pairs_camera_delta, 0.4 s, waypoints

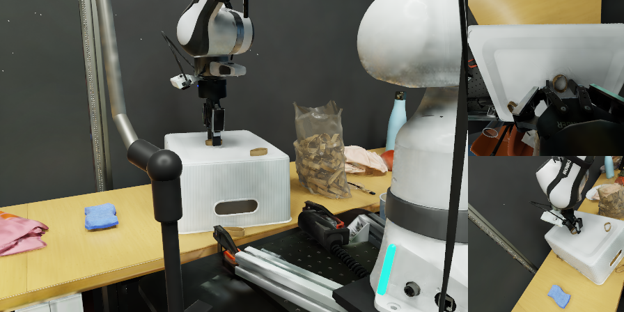R -54 -43 993, 2 97 25, -27 -23 93, 54. Camera 372, 0 -97 -25

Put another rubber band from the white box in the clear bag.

position x=-3 y=+2 z=+3 rotation rx=-0.1 ry=+0.1 rz=+0.9 grip=+1
